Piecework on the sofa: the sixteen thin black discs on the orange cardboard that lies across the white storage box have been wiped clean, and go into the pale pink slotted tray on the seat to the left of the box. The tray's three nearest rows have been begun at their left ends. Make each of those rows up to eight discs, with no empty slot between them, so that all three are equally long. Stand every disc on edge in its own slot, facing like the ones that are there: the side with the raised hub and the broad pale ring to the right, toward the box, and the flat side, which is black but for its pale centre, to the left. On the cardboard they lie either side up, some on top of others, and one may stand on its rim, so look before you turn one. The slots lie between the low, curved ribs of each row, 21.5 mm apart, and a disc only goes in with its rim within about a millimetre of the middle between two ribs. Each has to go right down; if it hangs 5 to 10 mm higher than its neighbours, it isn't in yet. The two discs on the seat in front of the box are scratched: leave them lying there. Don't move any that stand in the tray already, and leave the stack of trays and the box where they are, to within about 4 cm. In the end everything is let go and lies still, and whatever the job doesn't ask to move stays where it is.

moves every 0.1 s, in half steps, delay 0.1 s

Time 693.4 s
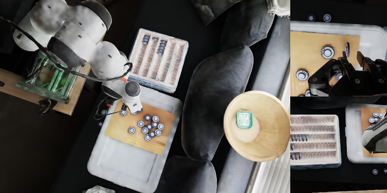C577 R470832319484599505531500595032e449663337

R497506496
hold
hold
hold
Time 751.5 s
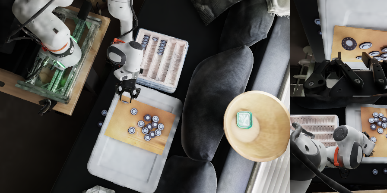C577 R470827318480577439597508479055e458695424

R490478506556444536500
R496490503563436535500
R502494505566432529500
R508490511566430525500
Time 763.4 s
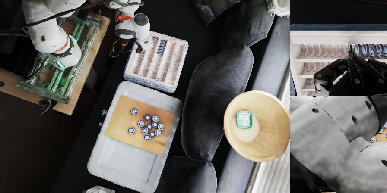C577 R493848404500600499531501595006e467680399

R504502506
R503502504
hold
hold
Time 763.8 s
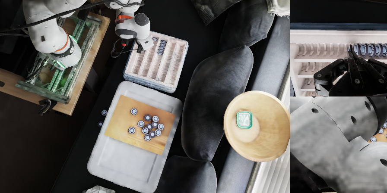C577 R494848405500600500531500595006e467680399

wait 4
R499502502
R502506501
R502508501
R502512501499502502495
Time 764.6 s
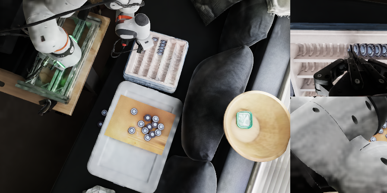C577 R494849405500600500531500595006e468681399

R502512501
R500514500
R500514500
R501514498
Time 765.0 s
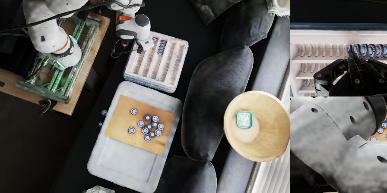C577 R494850405500600500531500595006e468682399

R501514498
R501516498
R503516499
R503518499
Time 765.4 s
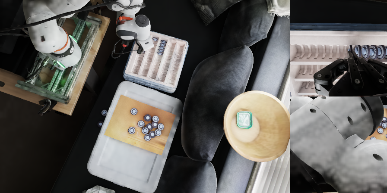C577 R494852405499600500531500595006e469684399

R503514499
R503510499
R503508499
R503508499
R503508499
R503508499
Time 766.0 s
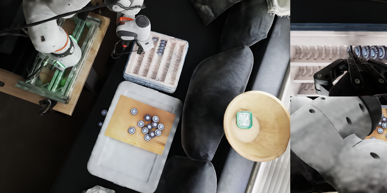C577 R494854405499600500531500595006e469685399

hold
hold
R500504500499502502514
R500504500499502502506
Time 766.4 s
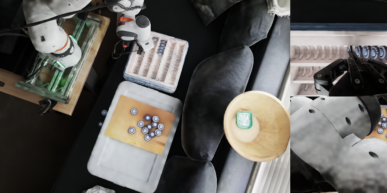C577 R494854405499600500531500595006e469686399

R500504500499502502505
R498500499
R498496499
R498494499
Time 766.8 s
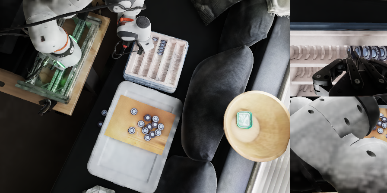C577 R494855405499600500531500595011e470687399

R498492499
R499492497
R499492497
R501492498
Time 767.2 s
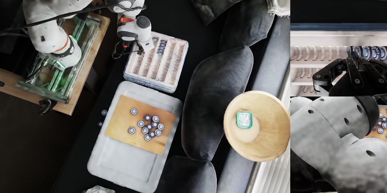C577 R494855405498600500532501595011e470687399

R501492498
R500484500
R500476500
R496462498
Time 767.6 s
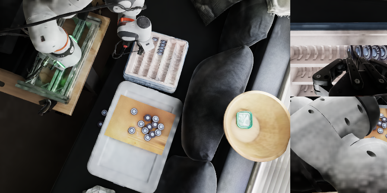C577 R494855405498600500532501595011e469686399

R493448497
R488434479494488504500
R483424461488478506500
R480422431481460511500
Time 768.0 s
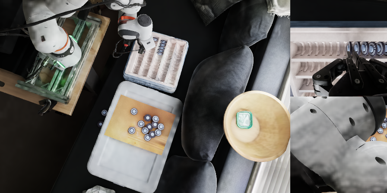C577 R495849404497600499531502595011e467681400

R478422407477446516500
R476428380472432522540
R473434363469422527540
R472440358469418532540
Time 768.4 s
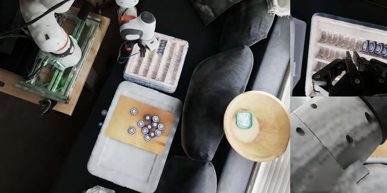C577 R494838387490598482500518598023e460672405

R472444360472418535530
R474448364475420539520
R477448367477422544510
R479450368479426548500
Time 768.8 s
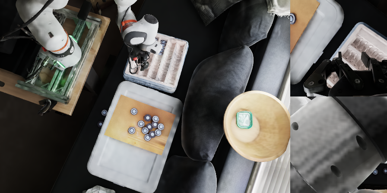C577 R491831367483592464464529589053e456669409

R482452370480428550500
R483464368483432554500
R484476366483434554500
R487498361485440555500
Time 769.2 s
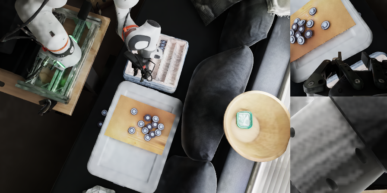C577 R488822347476582447431524568053e456668409

R491516356485444555500
R495538358487450551500
R497554359490456548500
R498562379493464539500
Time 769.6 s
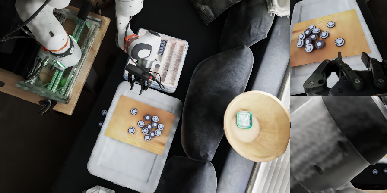C577 R484821326472570434412509547053e460675408

R501566401496472531500
R506562436499480520500
R508556464504484511500
R511544487506488505500
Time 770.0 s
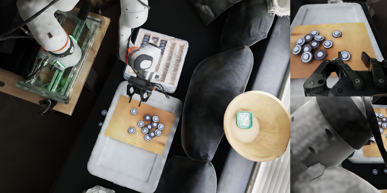C577 R483827311469562428407498538053e467687407

R510534503507492503500
R508526506508494502500
R507524508510494503500
R504524506510494503500
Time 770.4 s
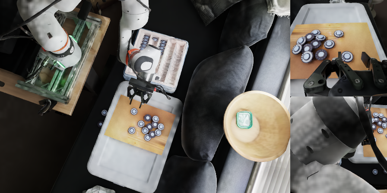C577 R484828310470561427407498537053e468689407

R504524506510494503500
R502524505510494503500
R502524505510494503500
R500522504507496503500
R496518503505498503500
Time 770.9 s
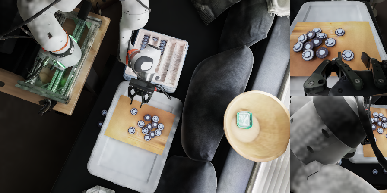C577 R484829311471563428406497534053e468690407

R496514503
R501508503
R502504501
hold
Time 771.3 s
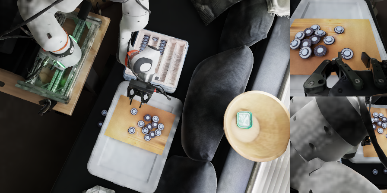C577 R484831311471564429406495534053e468690406

hold
hold
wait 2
R494508488500502500507
R492516476500502500507
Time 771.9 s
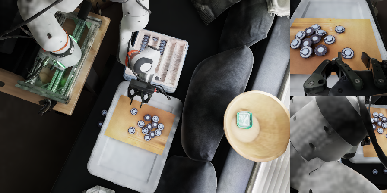C577 R484831311471564429406495534053e469691405

R488530461500502500506
R485540448
R488544452
R491544458
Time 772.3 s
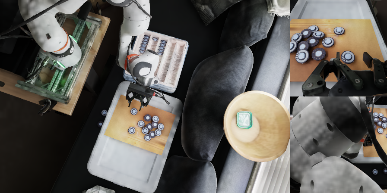C577 R482834306470564429407495535060e471694403

R500540478
R504536491
R508530502
R509524504
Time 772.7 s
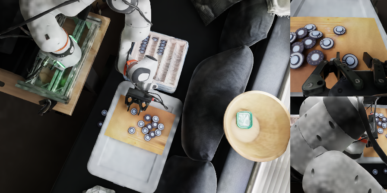C577 R480840302470564429406494535060e473701401

R507514503
R504506500
R503504499
R503504499
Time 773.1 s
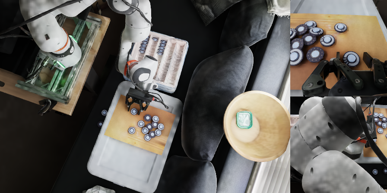C577 R481842303470564429406494534060e473702401

R503504499
R503504499
R503504499499502497460
R503502499501500498460
R500502500501500498460
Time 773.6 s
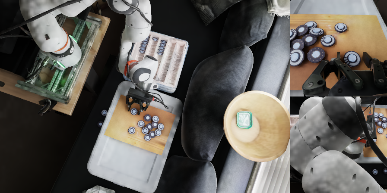C577 R482841302471564429406495535048e473702401

R496506503503500499460
R496506503503500499460
R496506503503500499460
R496506503503500499460
